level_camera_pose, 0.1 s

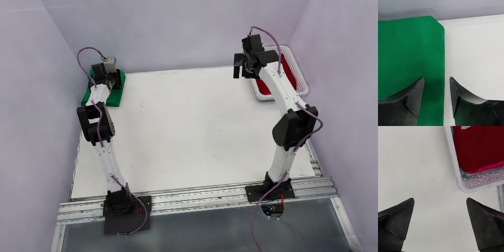R 259 725 655, 18 75 64, 98 -12 -14, 89. L -404 896 764, 1 60 80, 100 -1 0, 42. Camera 964, -1 88 48, 100 1 0
R565681414518575564598488486089 L399724441501560580600499500042

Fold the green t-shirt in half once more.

L401727443502558581600499498041
